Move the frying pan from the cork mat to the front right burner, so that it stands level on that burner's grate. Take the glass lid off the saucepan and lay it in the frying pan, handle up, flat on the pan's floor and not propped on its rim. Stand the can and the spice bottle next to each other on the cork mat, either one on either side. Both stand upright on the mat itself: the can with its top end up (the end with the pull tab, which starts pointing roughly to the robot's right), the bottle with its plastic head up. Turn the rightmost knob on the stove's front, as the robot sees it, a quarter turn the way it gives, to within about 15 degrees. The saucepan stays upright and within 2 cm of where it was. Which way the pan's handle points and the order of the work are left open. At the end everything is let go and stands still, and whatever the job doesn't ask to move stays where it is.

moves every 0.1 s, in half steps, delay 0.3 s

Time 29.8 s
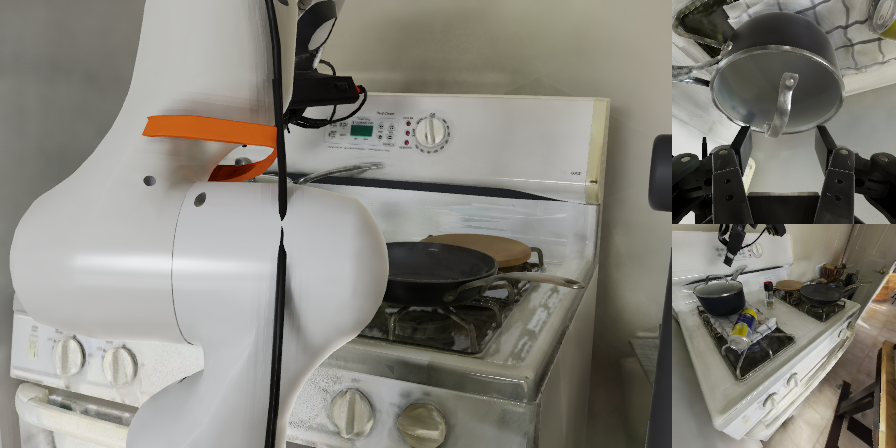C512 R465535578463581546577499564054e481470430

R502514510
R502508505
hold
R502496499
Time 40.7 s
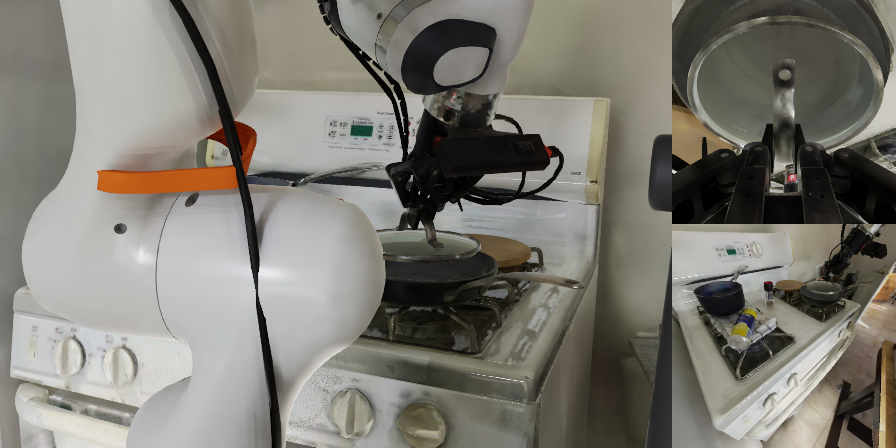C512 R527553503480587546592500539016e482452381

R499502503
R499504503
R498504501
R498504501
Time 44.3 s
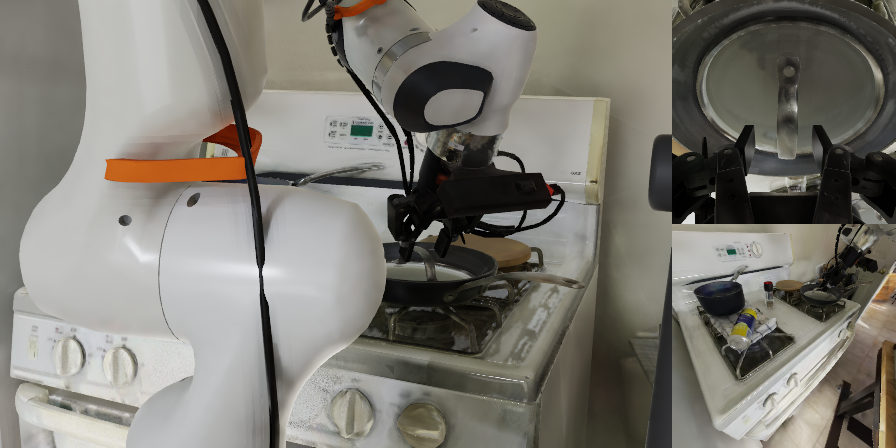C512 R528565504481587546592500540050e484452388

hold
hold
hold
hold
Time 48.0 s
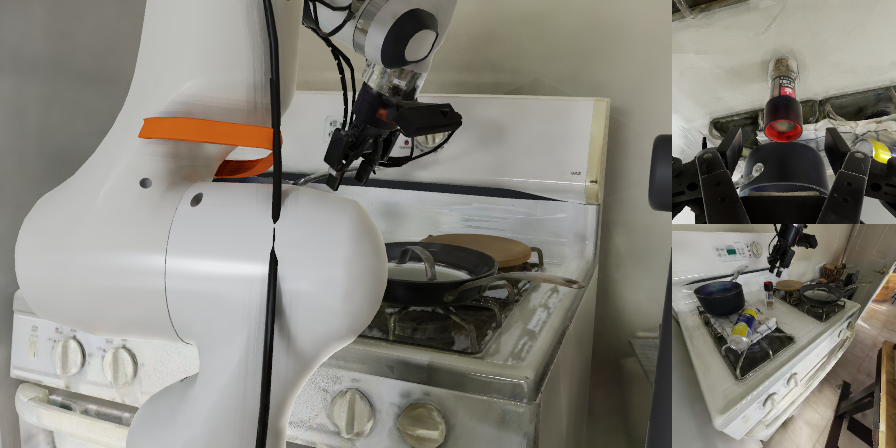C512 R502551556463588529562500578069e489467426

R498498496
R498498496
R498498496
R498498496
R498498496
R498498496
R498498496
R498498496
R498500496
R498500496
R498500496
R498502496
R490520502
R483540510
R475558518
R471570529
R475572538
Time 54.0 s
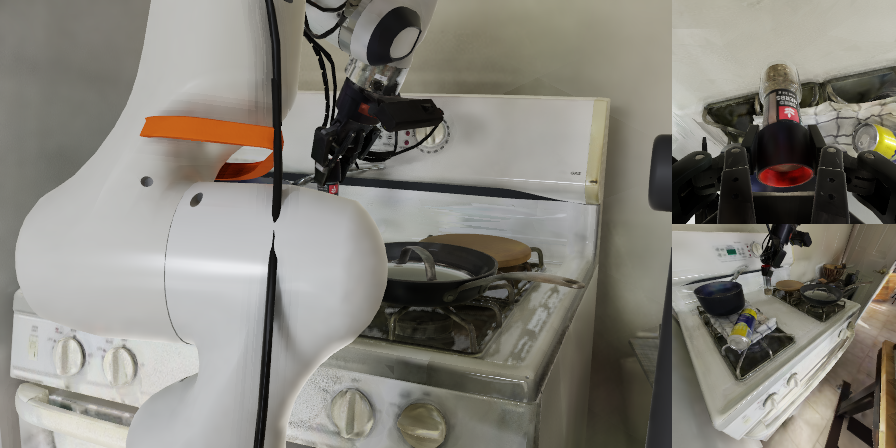C512 R495549560463588529562501578042e488468428

R502498504
R502498504
R502500504
R502502504
R502502504
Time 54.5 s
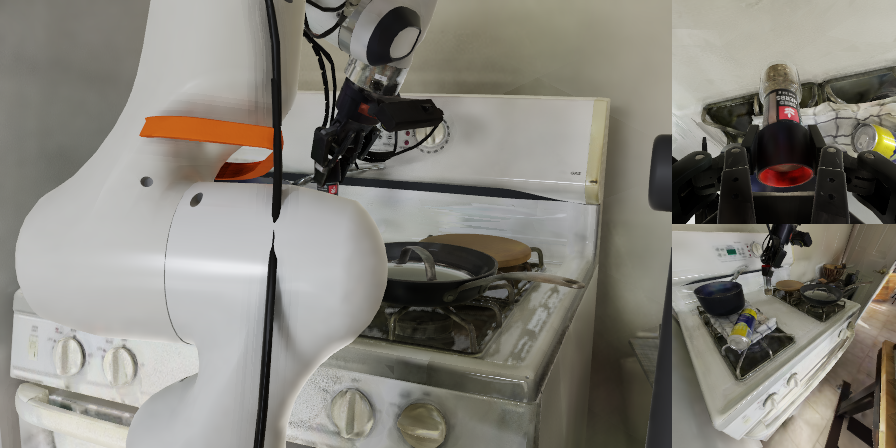C512 R495549560463588529562501578042e488468428

hold
hold
hold
R528496498500512500490
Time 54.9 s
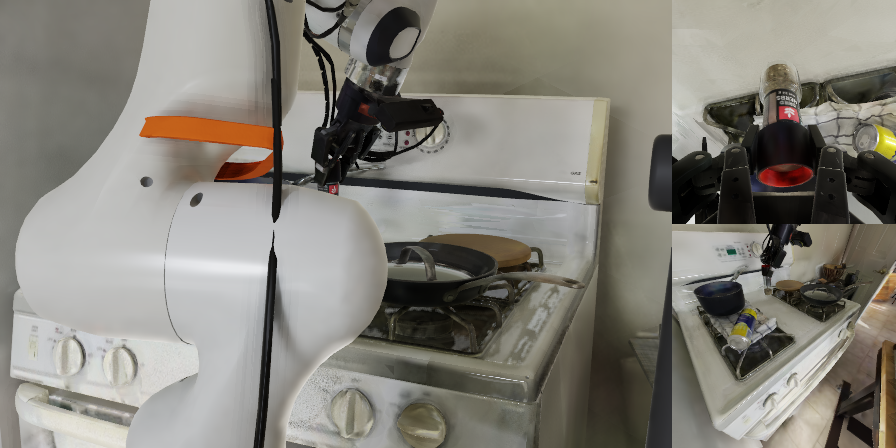C512 R496549560463588529562500578042e488468427

R555492495500522500490
R604486488498544501490
R639478481498558501490
R662474474498568501490
R668472469496574502490
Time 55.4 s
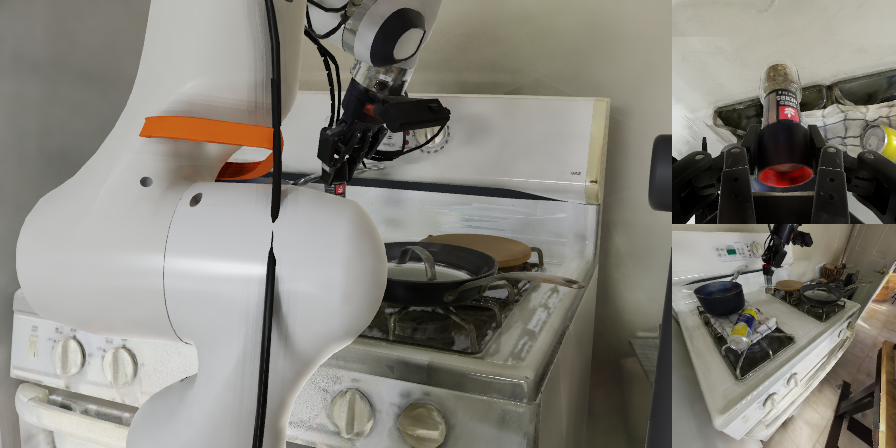C512 R500549561465588532567499575042e489468427

R660474469496572502490
R650476473496570502490
R635478478496564502490
R623480481498560501490
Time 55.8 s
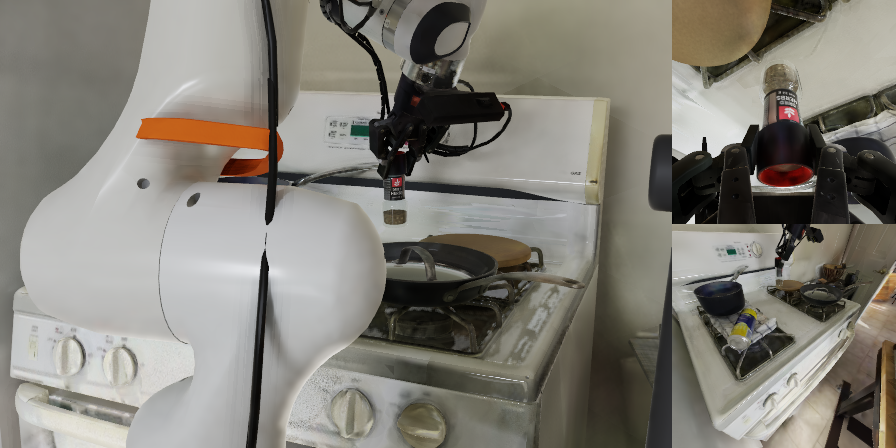C512 R525545558477588542587499549042e492466423

R608486486498552501490
R597490491498546501490
R581504494498538501490
R570516499498534501490
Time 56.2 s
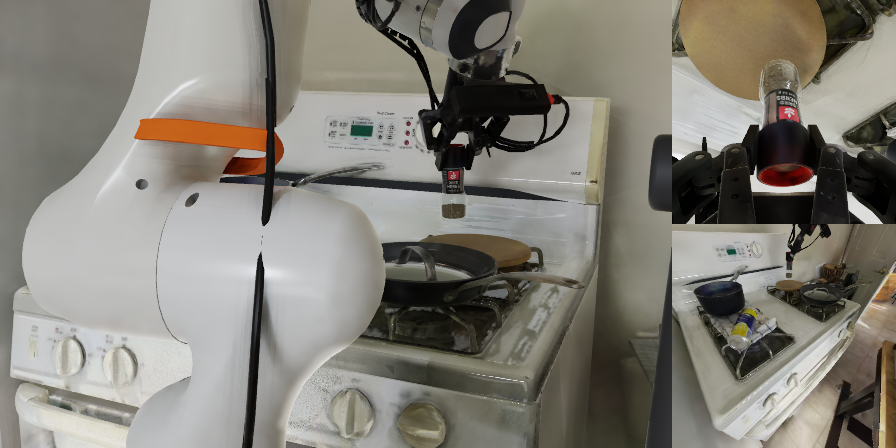C512 R549542554493588547599499517042e495465421

R553534505498526501490
R541548508498520501490
R528558509497514499490e500522533
R520560511497510499490e498522534
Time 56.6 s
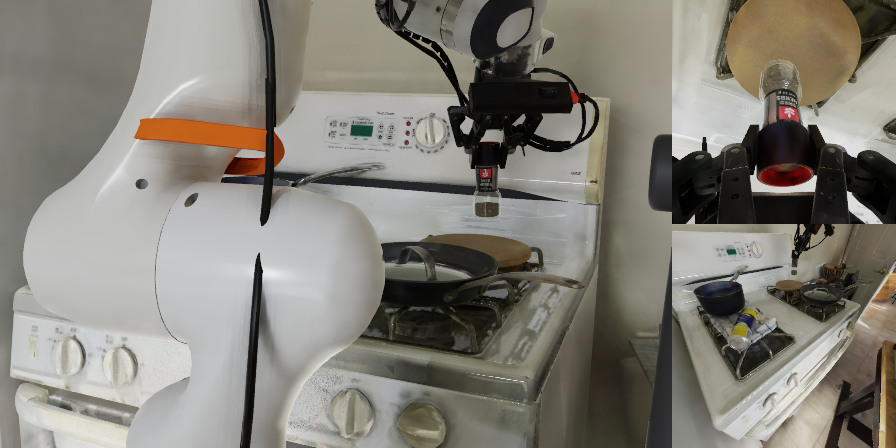C512 R558542552499588548600500502042e496466421

R512550512498508501490
R505540515
R502524514
R501514513
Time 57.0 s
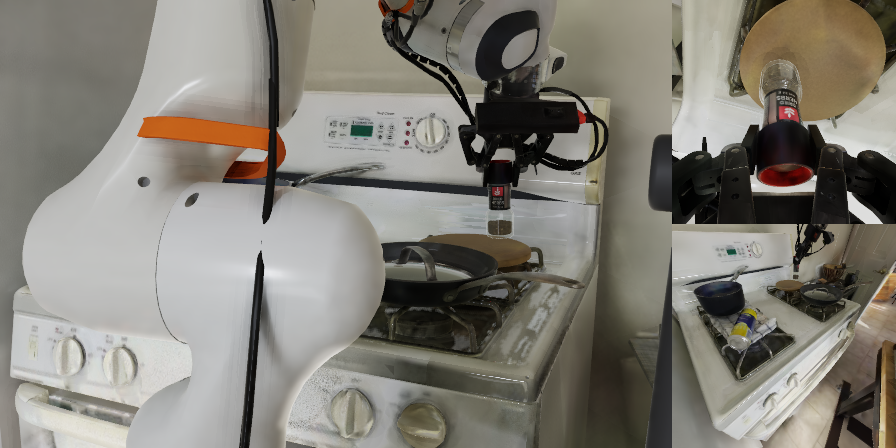C512 R562549551503588547600499496042e497467424

R501506513
R501502513
R500502513
R500502513
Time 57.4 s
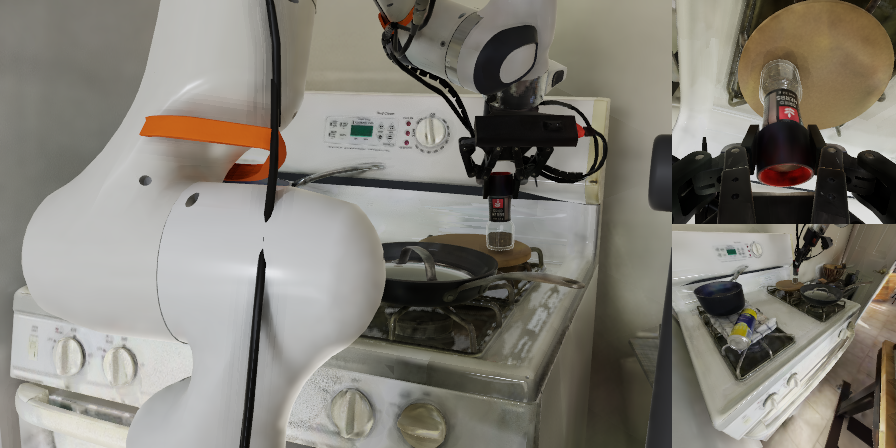C512 R563553551503589546600500495042e497469425

R501504513
R502504510
R504502509
R506500508
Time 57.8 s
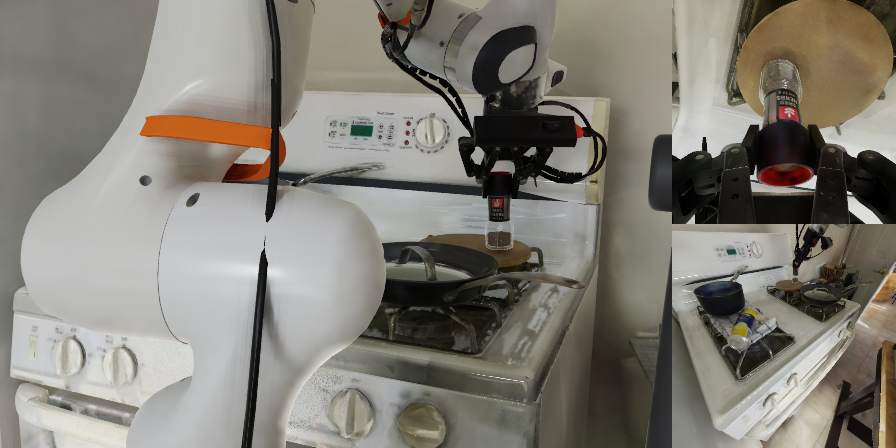C512 R562553551503589546600500494042e496469426

R505498506
R502498505
hold
hold
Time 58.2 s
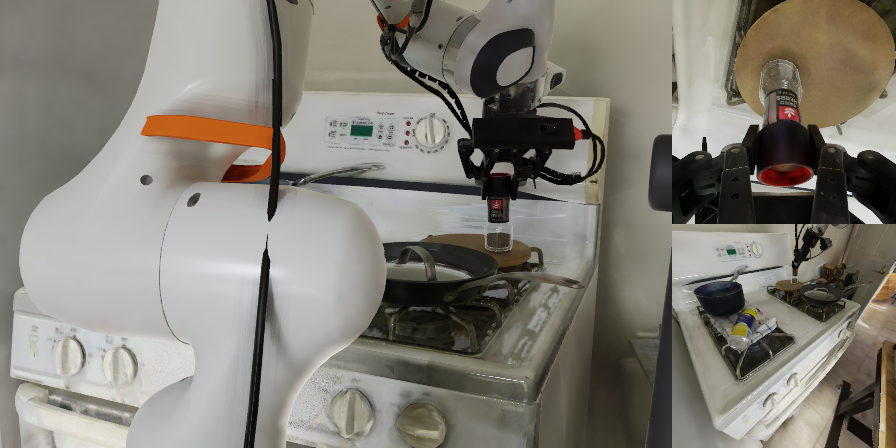C512 R563554552503588547600500493042e496469427

hold
R498500496
R498500496
R498500496
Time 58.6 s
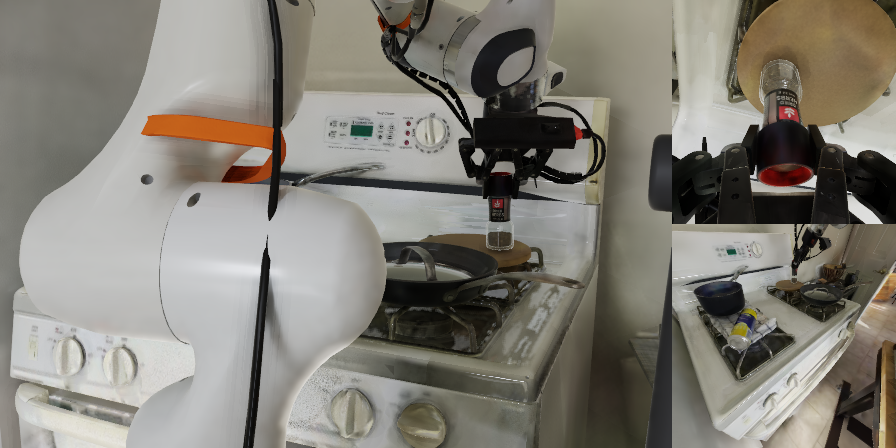C512 R563553553503588547600500494042e496470427

R498500496
R498500496
R498500496
R498500496
R498500496
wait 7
R497498499500500500519
R497498499500500500519
R497498499500500500519
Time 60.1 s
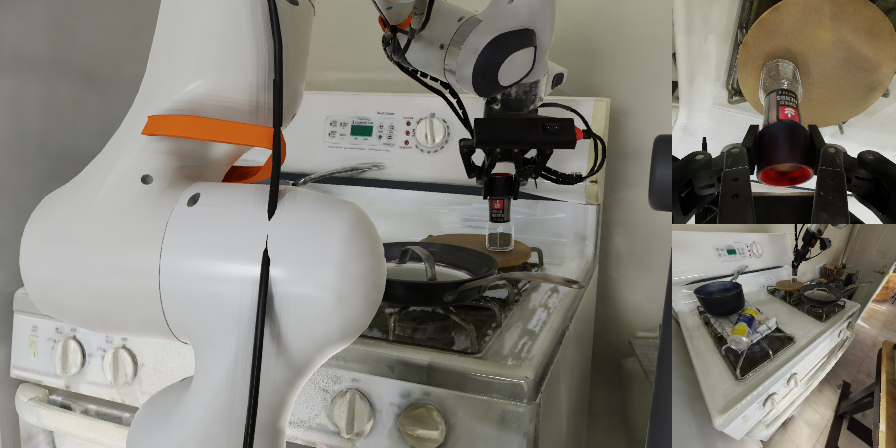C512 R563554553503588547600500494042e496470427

R497498499500500500512
R497502497
R497504497
R497506497
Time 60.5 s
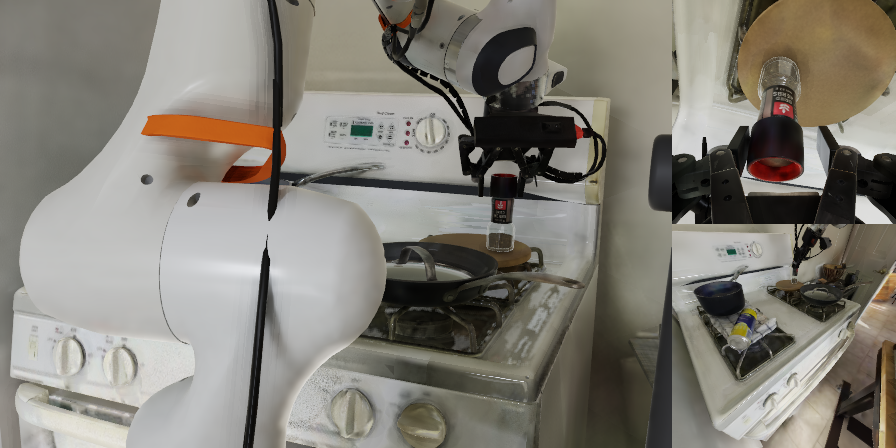C512 R563553553503588547600500494059e496470427

R497504497
R497504499
R499504498
R499504498
R499504498
R498480486
R499456474
R491426456
R484404441496504502500
R438424445485514507500
R392452455477526513500
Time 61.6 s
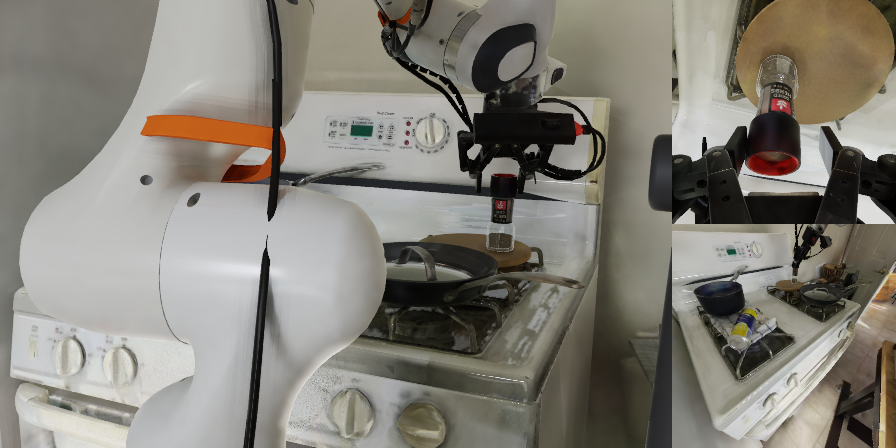C512 R562551552502588547600500494061e496468425

R351486473471536518500
R334510488467542519500
R336520491464544518505
R345522492462546517505
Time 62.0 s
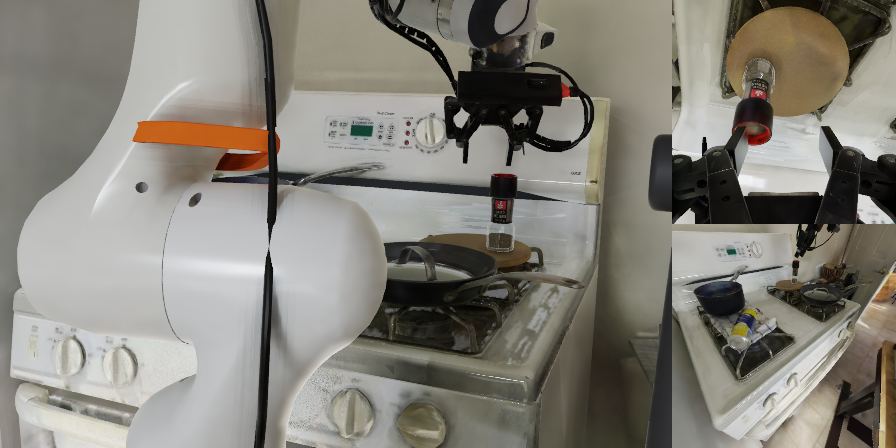C512 R553539546500591542599505488061e492463419

R353516495464546517506
R356510502464548517500
R357508510465548516500
R358512516463546515500
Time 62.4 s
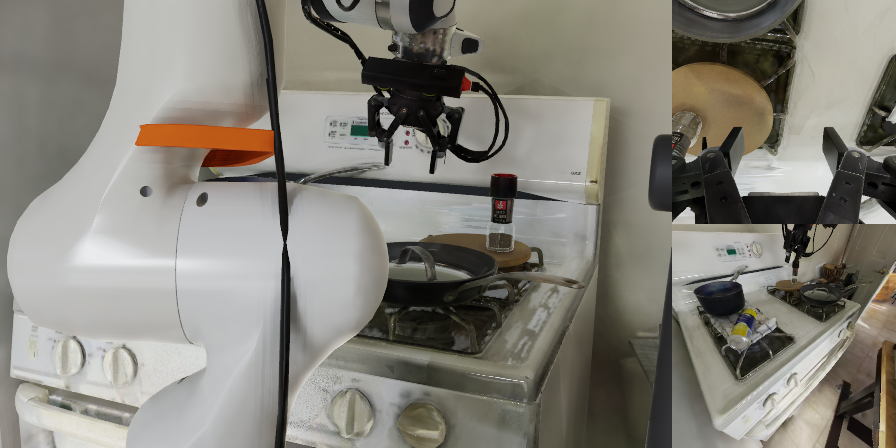C512 R520543545493597523593514466066e485462418

R356518522463546515509
R351520526464546517509
R345522531464546518507
R343520532464548518500
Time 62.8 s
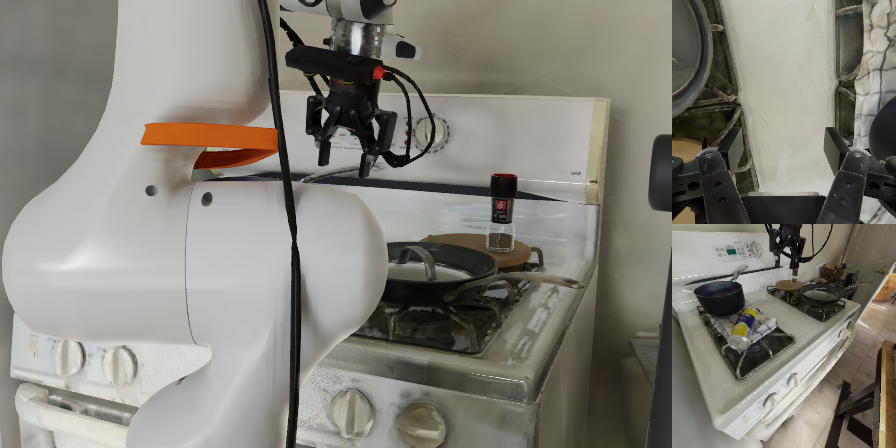C512 R496544542486599506582515445070e481464422

R341520533464548518500
R339520534464546518500
R344520534466544518500
R348520532465544516500
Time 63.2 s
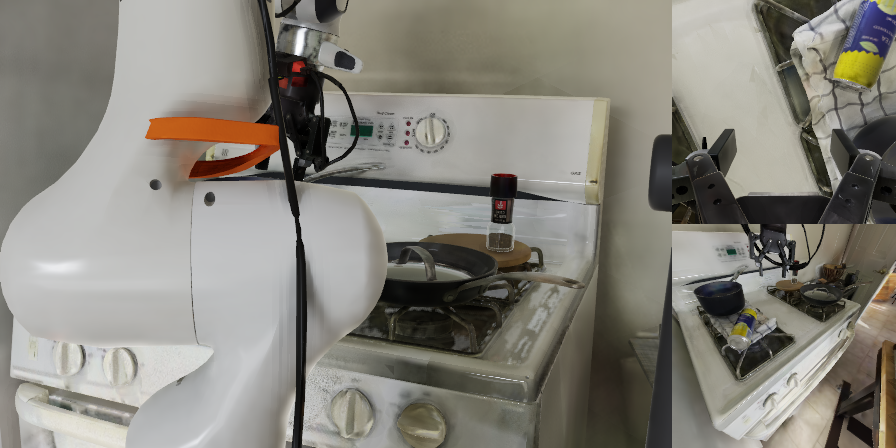C512 R470546543475596492567512426077e476469429

R377536530473536512500
R402550525477530508500
R439554521485520505500
R467552519490514502500
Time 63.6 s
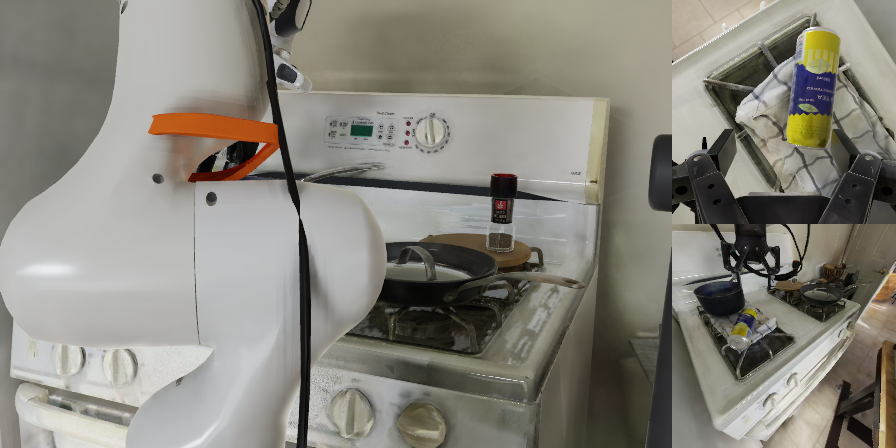C512 R446549544462591483551505414077e473475436

R486534522496512500500
R493520523499510498500
R496510524501510497500
R496506526501510497500
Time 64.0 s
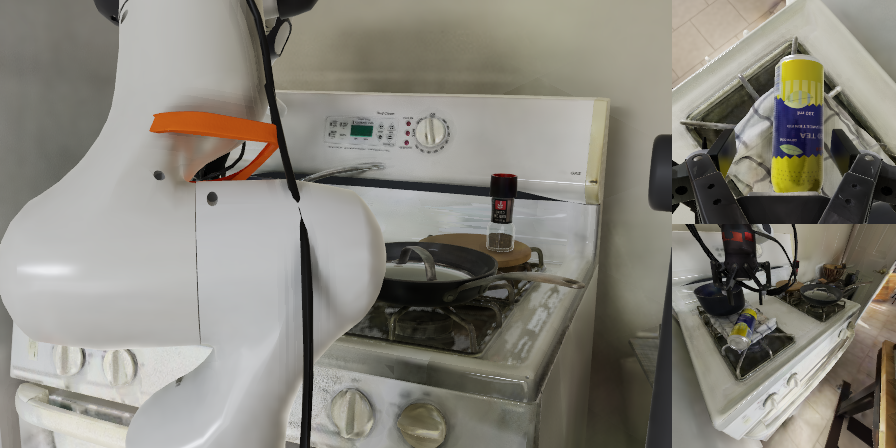C512 R439555543459589479547500412077e471478439

R496506526501510497500
R496506526501510497500
R495508522502508499500
R497508517
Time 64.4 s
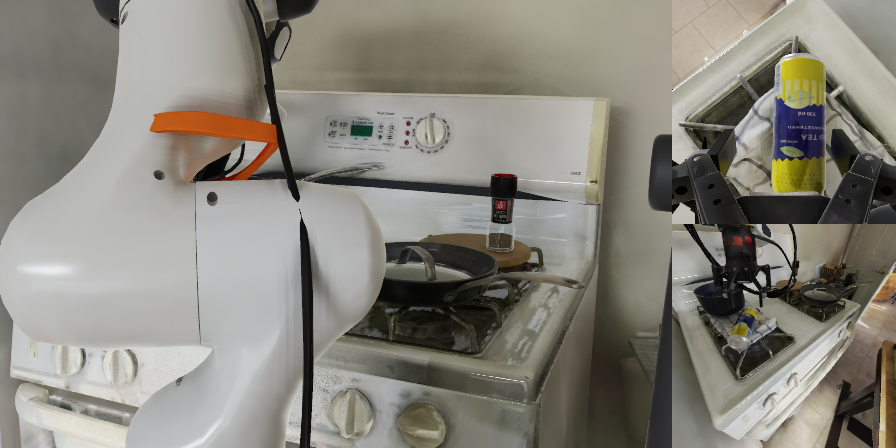C512 R439556543459589478546500411077e471479440

R498508510
R500504504
hold
hold
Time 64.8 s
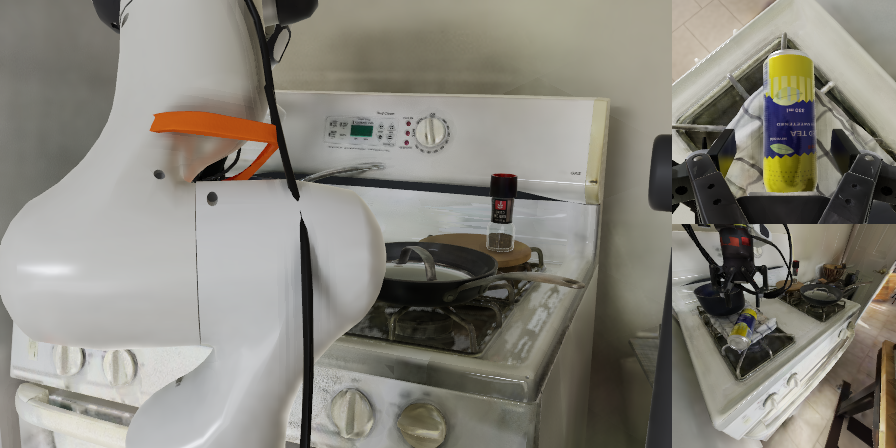C512 R438557546458589480543500410077e470480441

hold
hold
hold
hold
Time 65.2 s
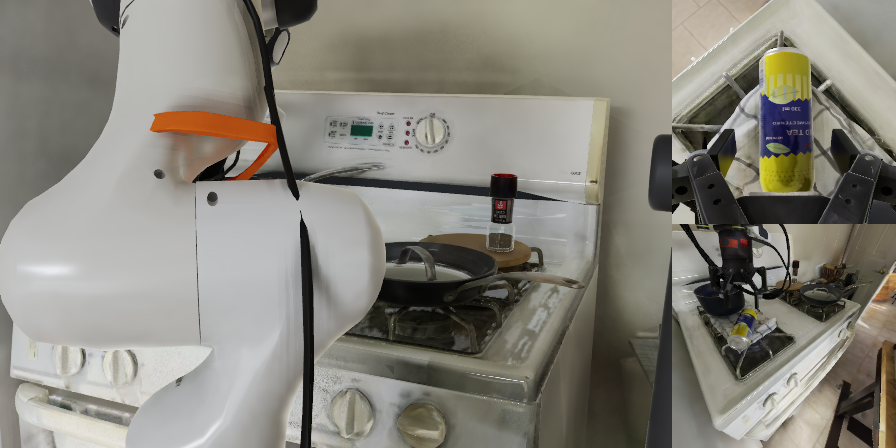C512 R438557547459589481542500409077e470481441

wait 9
R498520495
R492540493
R490558492
R488570492
R488570497
R488564499
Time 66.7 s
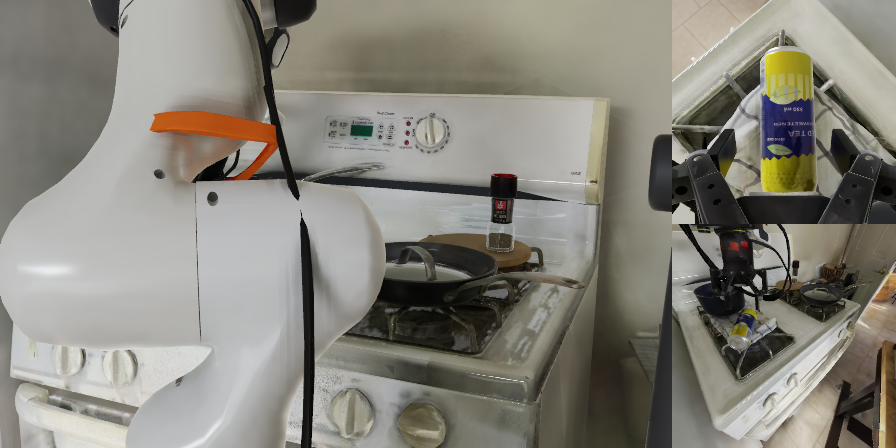C512 R438560546459589480542499409077e470481441

R491552500
R494542501
R495528502
R497516503
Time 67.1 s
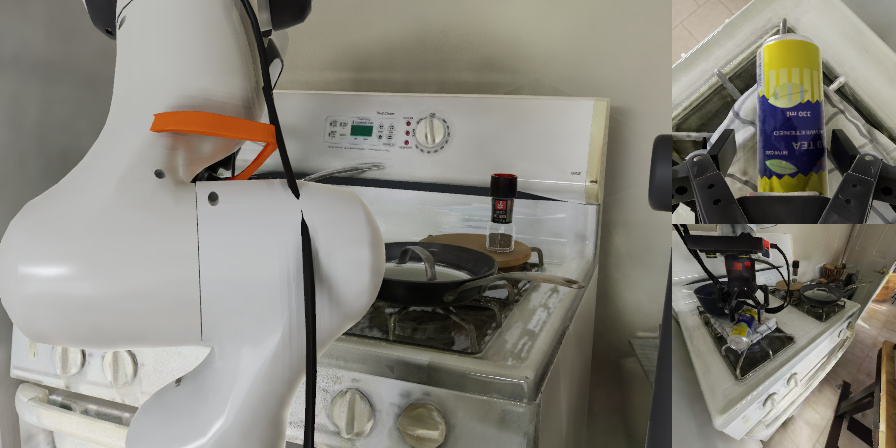C512 R436568545459589480542499409077e469481442

R498510505
R498508505
R498508505503498501460
R498508505503498501460
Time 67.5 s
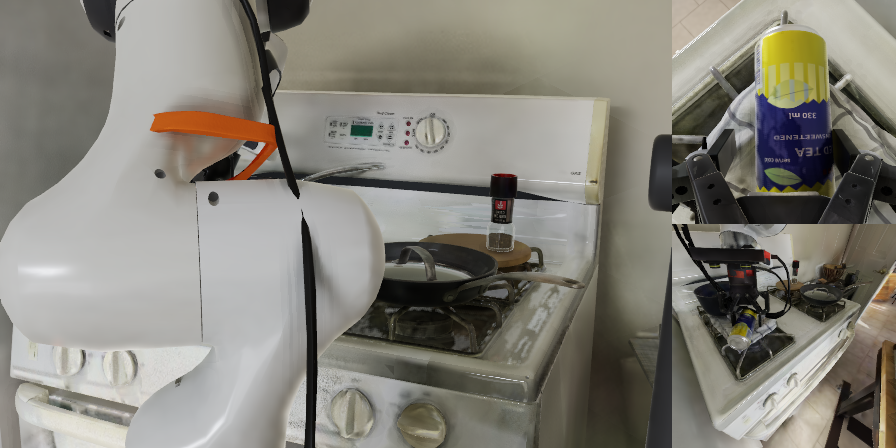C512 R436572544459589480542498409077e468482442

R498508505503498501460
R498508501502498499460
R498508501500498500460
R498508501500498500460
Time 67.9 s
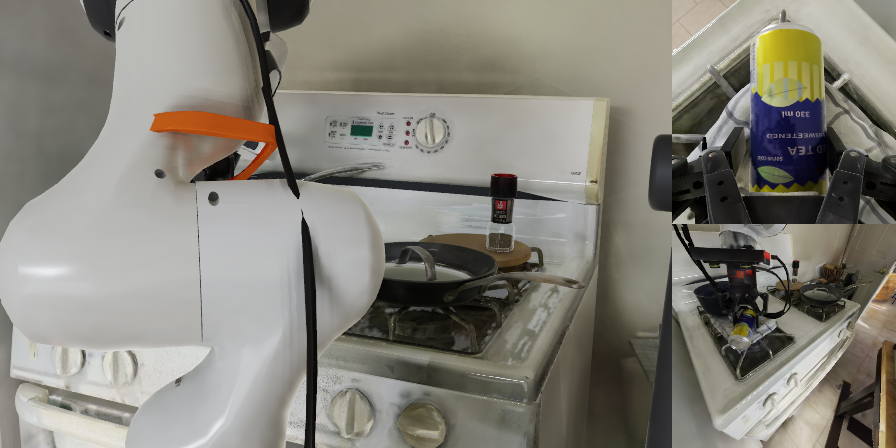C512 R436572545459589481542500409058e468482442

R498508501500498500460
R498508501
R498508501
R498508501
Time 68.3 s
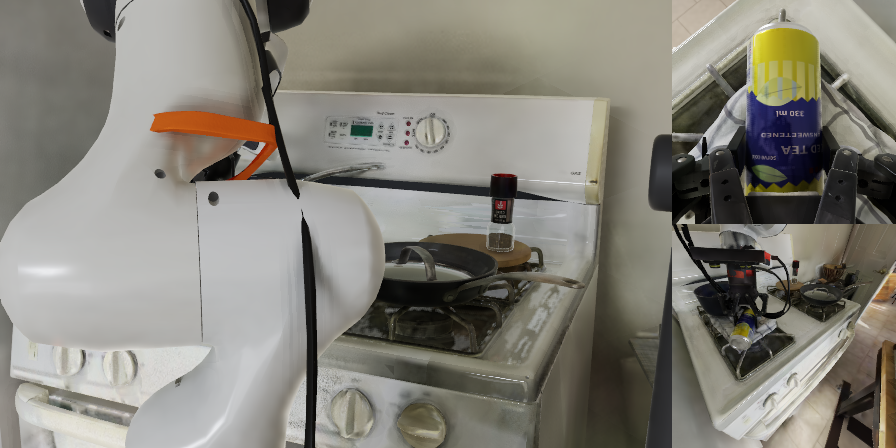C512 R436572545459589481543500409058e468482442

R498508501
R499498498
R499488498
R500468496
R501450493
R501422488
R504396485
R505386482
R509388481
R511412482497502497490
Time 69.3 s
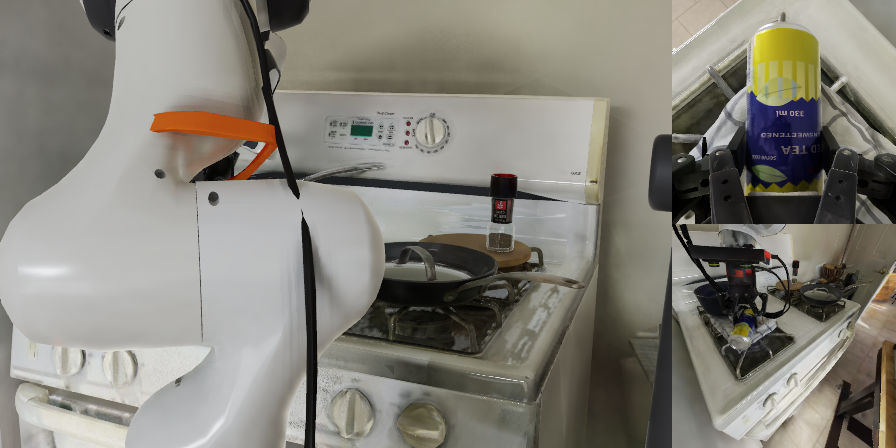C512 R435569545458589481543501410058e468481441

R515436484496504495490
R516454486493504494490
R516462486493504494490
R516464486493502494490
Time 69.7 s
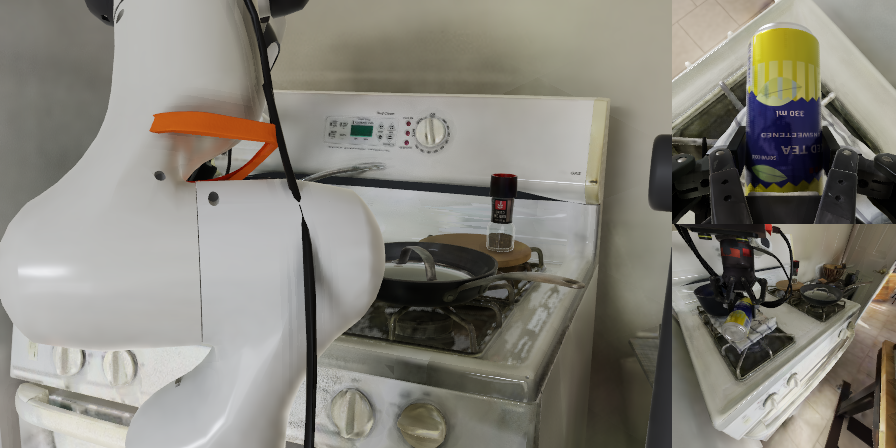C512 R434560544457589482544503410058e469478439

R517464488496502495490
R514464492
R510472493
R505482496
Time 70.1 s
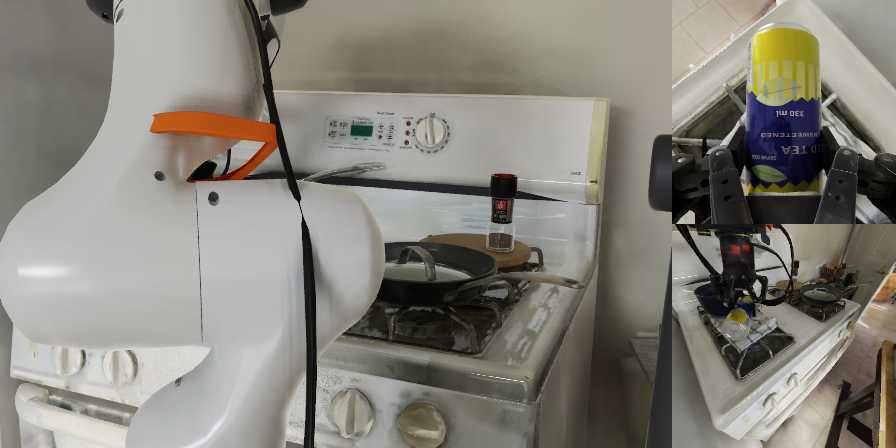C512 R435559543458589481544501410058e469477438

R501496497
R498504501
R498508501
R498508501
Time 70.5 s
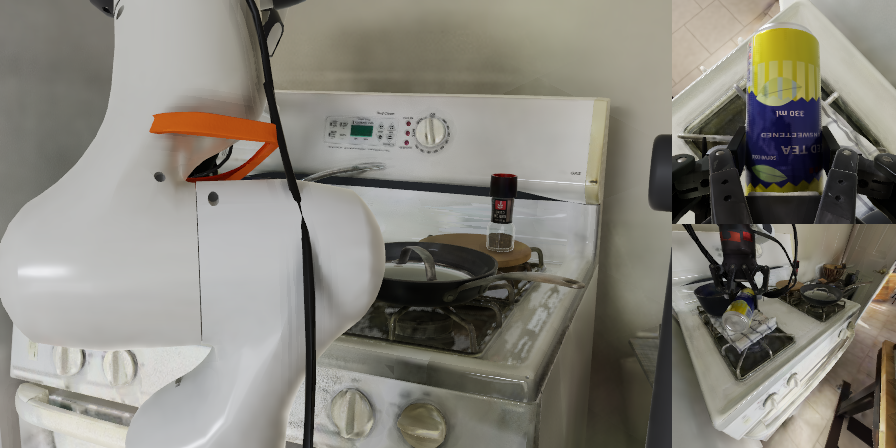C512 R436554542459589481543500410058e470476437

R498508501
R498508501
R498508501
R499506503
R499504503
hold
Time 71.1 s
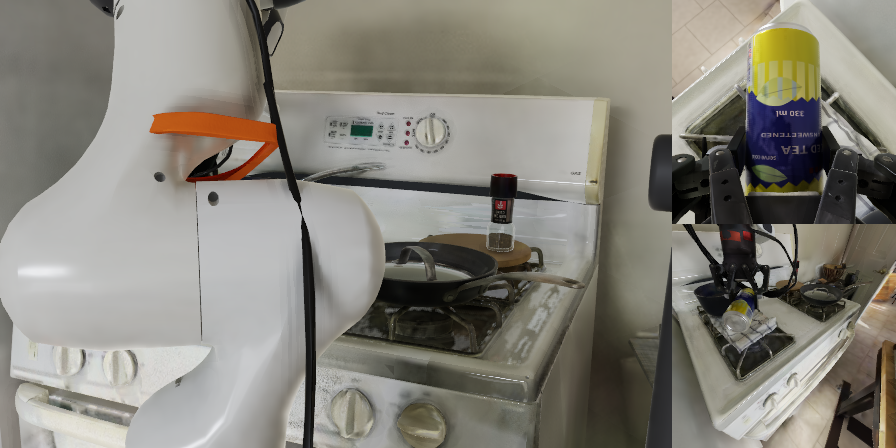C512 R436555542459589481543500410058e470476437

hold
R497498503
R497498503
R497498503
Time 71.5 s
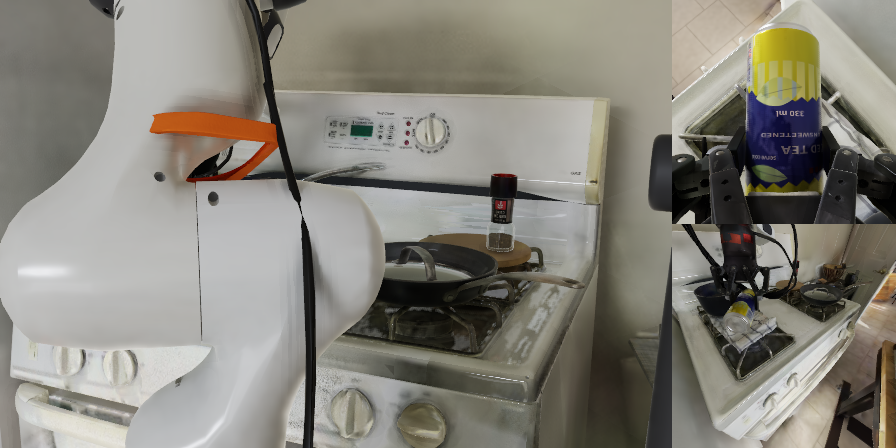C512 R436555542459589480543500410058e470476437

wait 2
R500498504
R530496508504502489490
R559492513507504477490
R609486518511508457490
R645478520515514442490
R665470519518516434490
R672468516519516432490
R674470511519516430490
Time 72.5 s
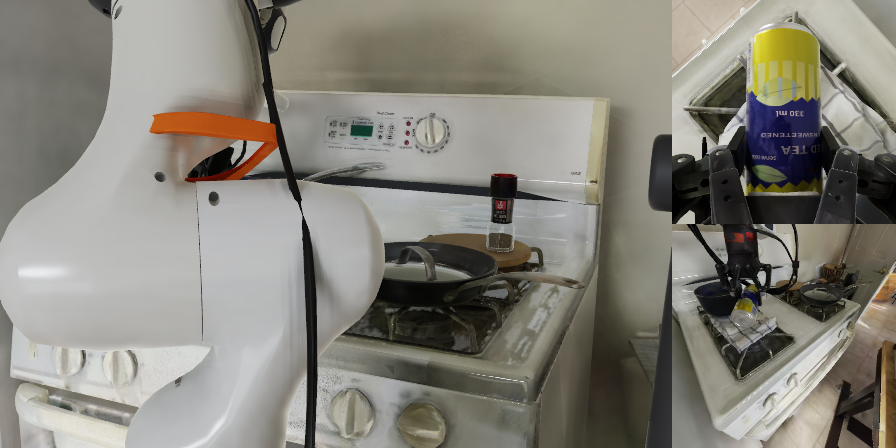C512 R446556545471594484542498409058e469476437

R675476508517516431490
R674478506519516430490
R673480509519516432490
R673480509519514432490
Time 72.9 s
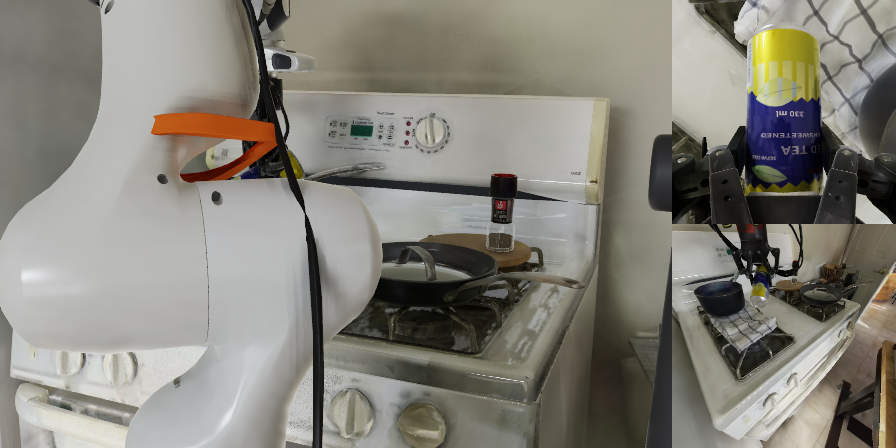C512 R473551550506600495534493406058e468473434

R673480509519514432490
R669480509518512434490
R663484511518512434490
R650488515516510440490
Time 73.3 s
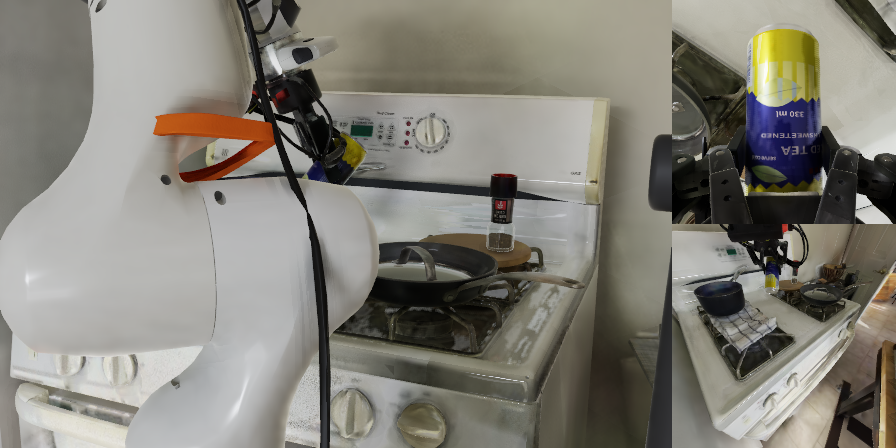C512 R504546554546589503522492403058e466473433

R637490517514508443490
R618492519512508449490
R607494517512506453490
R587506517509504461490e493536532
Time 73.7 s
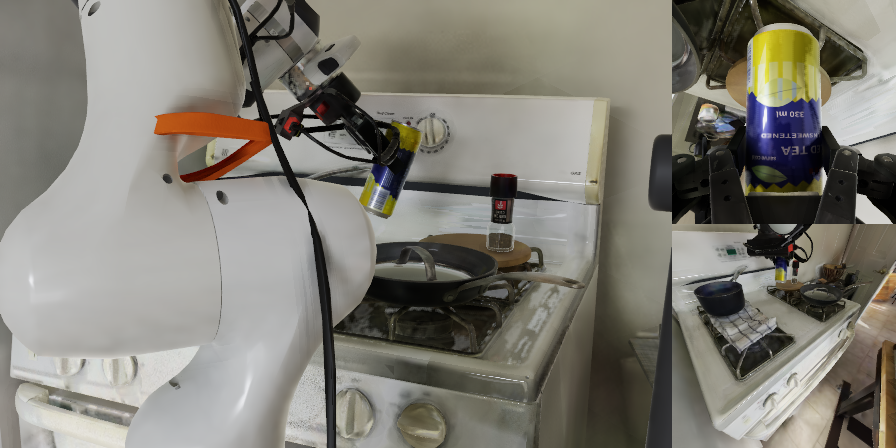C512 R526543555569572506514495401058e465474434

R574514517507502466490
R555528514506502475490
R545538512504500480490
R534544511502498486490
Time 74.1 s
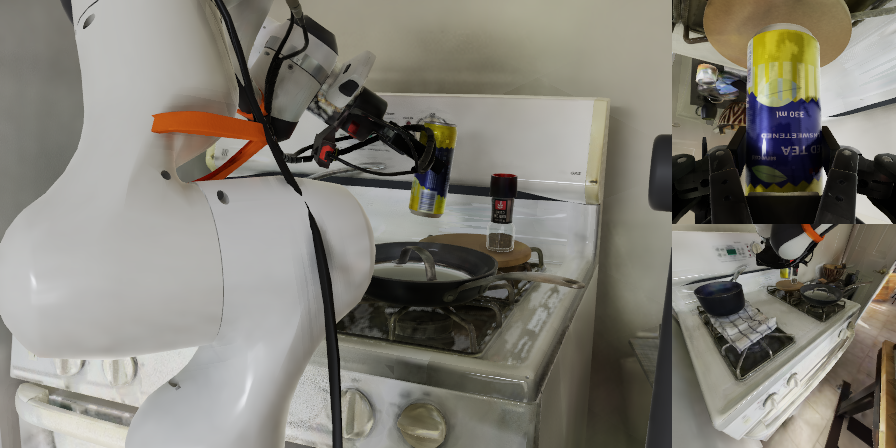C512 R541543557583555506508498400058e463479438

R526548510501498488490
R519542507501498493490
R515536504
R515520504
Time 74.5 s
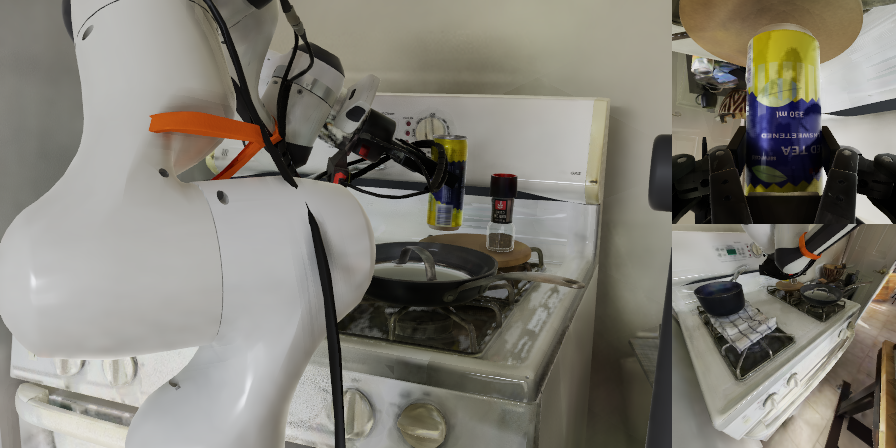C512 R546550558588547506507500400058e462484442

R514510502
R514502502
R514498502
R514498502
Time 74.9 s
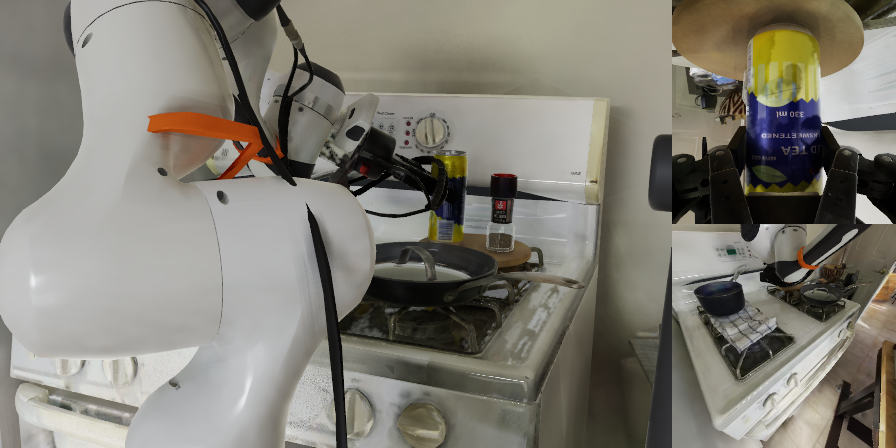C512 R546555558588546506507501400058e462486444

R514500502
R512500501
R508502498
R504504498
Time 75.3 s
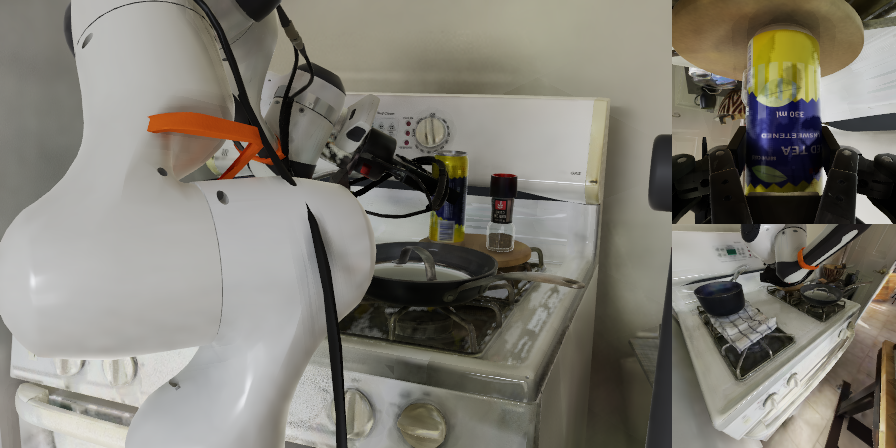C512 R547554559589546507507501400058e462486444

R499504498
R497502499
hold
hold
